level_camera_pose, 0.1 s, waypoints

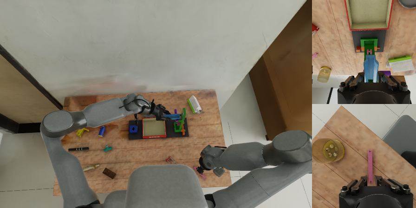R 262 1206 176, 0 100 0, -72 0 -70, 20. L 87 1074 447, 67 74 4, -6 0 100, 30. Camera 1272, 0 90 44, 100 0 0
R565801294500600500428500430020 L522768362567574504494500600030

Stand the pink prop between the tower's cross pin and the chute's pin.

R565806293500600500428500431020 L522768362566575503495500600000
